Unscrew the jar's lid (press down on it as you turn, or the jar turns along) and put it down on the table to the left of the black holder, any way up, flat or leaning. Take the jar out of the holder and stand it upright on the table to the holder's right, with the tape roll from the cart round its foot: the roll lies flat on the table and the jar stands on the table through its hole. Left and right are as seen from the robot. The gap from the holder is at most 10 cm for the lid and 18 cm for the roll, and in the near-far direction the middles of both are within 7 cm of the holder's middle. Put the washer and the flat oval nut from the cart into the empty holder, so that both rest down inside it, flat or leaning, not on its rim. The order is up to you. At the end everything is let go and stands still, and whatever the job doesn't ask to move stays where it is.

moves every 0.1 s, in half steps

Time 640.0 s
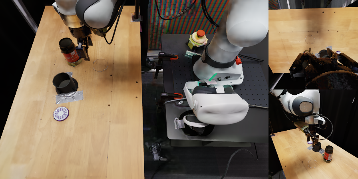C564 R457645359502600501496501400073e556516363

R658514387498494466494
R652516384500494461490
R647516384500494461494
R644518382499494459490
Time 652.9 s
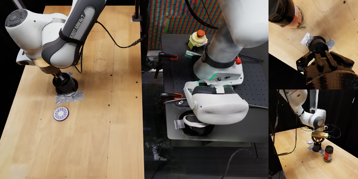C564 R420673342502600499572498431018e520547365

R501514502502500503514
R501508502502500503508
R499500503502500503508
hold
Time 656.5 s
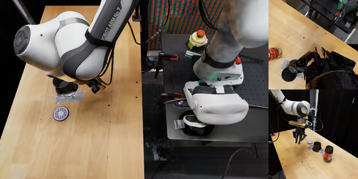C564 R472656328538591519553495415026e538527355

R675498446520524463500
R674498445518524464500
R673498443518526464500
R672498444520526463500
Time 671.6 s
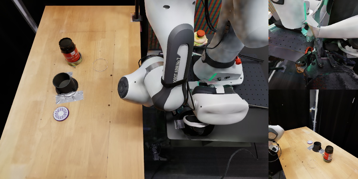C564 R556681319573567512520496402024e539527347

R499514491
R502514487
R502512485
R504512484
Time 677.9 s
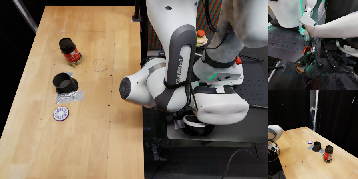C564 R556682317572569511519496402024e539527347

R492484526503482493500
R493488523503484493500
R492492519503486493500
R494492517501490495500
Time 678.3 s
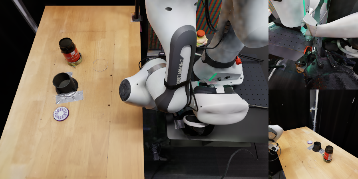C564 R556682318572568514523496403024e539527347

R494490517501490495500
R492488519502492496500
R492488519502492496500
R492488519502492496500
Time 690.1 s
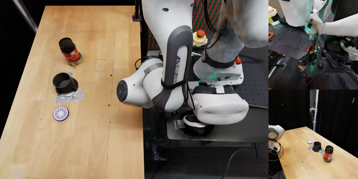C564 R554682321572567517527496404010e538528347

R502460496
R505462497
R508462498
R508462498
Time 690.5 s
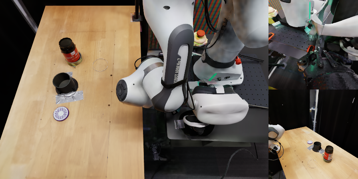C564 R554680321572567517527496404010e539527347

R505468497
R504476500
R504488500
R505496501
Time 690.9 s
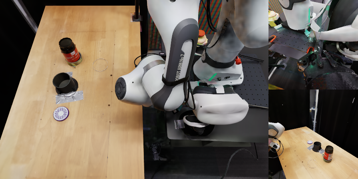C564 R554676320573566517527495404010e542524348

R505502501
R503504501
R500504500
R498504497
R498504497
R498504497
R498504497
R498504497
R498504497
R476490498
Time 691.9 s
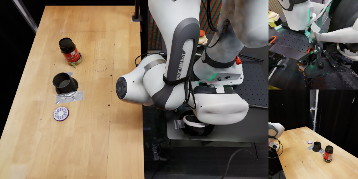C564 R555676321573566517527495404010e543524348

R452474498
R416446499
R386422505
R354410513501502506490
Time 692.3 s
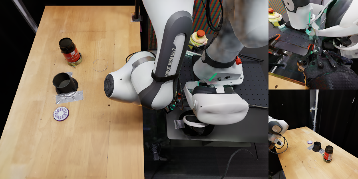C564 R544670319574566515525494403010e544523349

R336408521504506511490
R326420532508514521490
R323434539511520526490
R322448546513526530490
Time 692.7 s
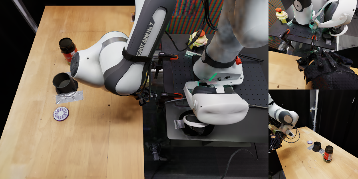C564 R518659321567574509517496402010e546521352

R322456546515532533490
R322462546516536535490
R320464545517538536490
R316468543518538538490
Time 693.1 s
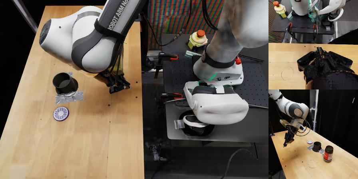C564 R492652327554584500499501400010e546522355

R311474539519538540490
R309480535518540538490
R308484533516540539490
R306486534515540537490
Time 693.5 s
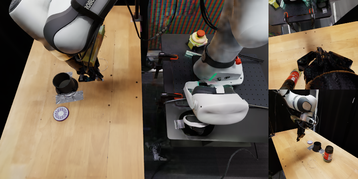C564 R465646332536593496479504402010e543523357

R305488537515540537490
R304490535515542537490
R304492535514542538490
R316516531514540536490
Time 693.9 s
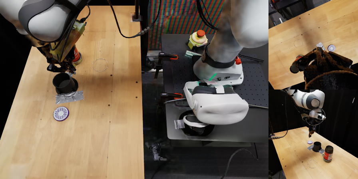C564 R438642338517598495459502409010e536528359

R328542528513536534490
R369580518514528527490
R406610510512522521490
R444618503510514513490
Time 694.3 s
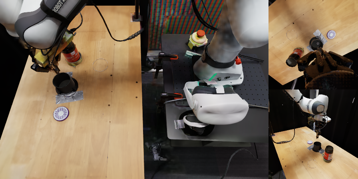C564 R422651341504600496447499415010e528536359

R467614499510510508490
R481594500509506507490
R486576499508504505490
R488566500508502505490
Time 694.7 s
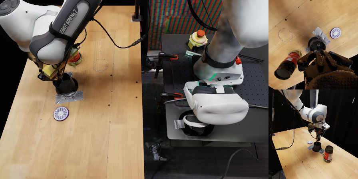C564 R421665341503600497445499416010e523542358

R491562501508502505490
R491554501508502505490
R494546501508502505490e487520478
R494540501508502505490e488518477
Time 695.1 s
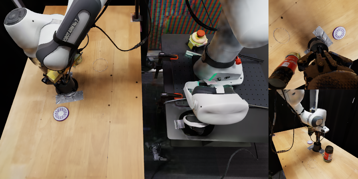C564 R421672342502600497445499416010e521545358

R495536499508502505490
R497526495505502504514
R497518495505502504508
R495512496505504504508
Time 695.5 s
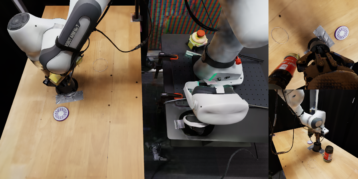C564 R421675342502600498446500416018e520547357

R495508496505504504500
R495508496504504502500
R495508496
R497508495
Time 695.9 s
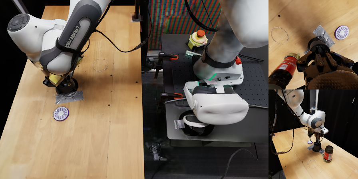C564 R421676341501600499445500417018e520547356

R498508497
R497506499
hold
hold
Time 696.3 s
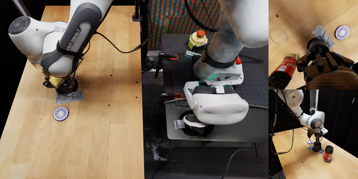C564 R420677341501600500444501417018e519547355

hold
hold
R500470500
R500442500
R500406500500498500506
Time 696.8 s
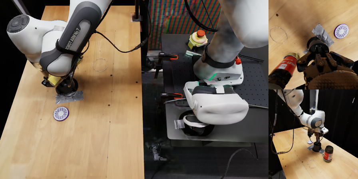C564 R419674341499600500444500417018e520546355

R507376500499498498506
R516354500500498496540
R522342498499498494540
R526362496499498494540
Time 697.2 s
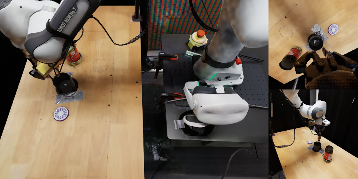C564 R417655342498600501444499417040e525539355

R526386496499498494540
R527432498499498494540
R526466496498498492533
R524488497498496492523
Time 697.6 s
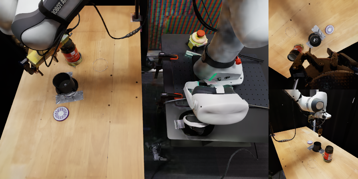C564 R417644342497600501443499418078e530534355

R524496497498496492514
R521496497498496492500
R521496497498496492500
R517494497497496495500
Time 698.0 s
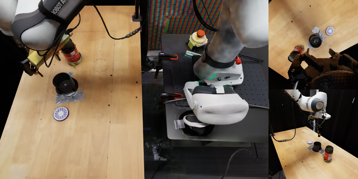C564 R419645341500600501444500417087e530534355

R512494500
R507492503
R507494503
R505496501
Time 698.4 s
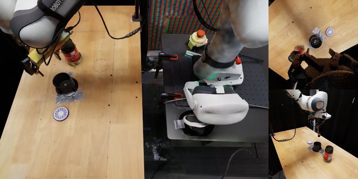C564 R420644341501600500445500417087e530534356

R504498500
hold
hold
hold
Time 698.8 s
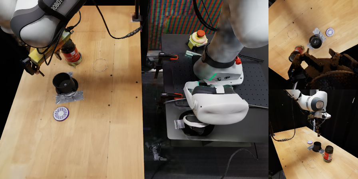C564 R420644341501600500445500417087e531533356

hold
hold
hold
hold
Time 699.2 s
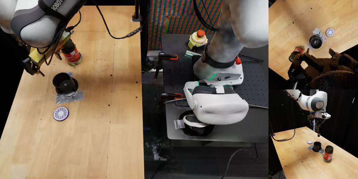C564 R421644341501600500445500417087e531533356

hold
hold
hold
hold
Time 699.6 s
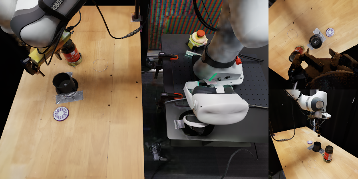C564 R421644341501600500445500417087e531533356

hold
hold
hold
hold
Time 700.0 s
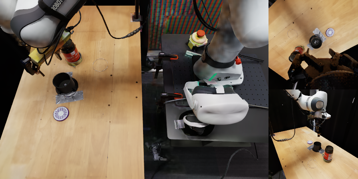C564 R421644341501600500445500417087e531533356

done
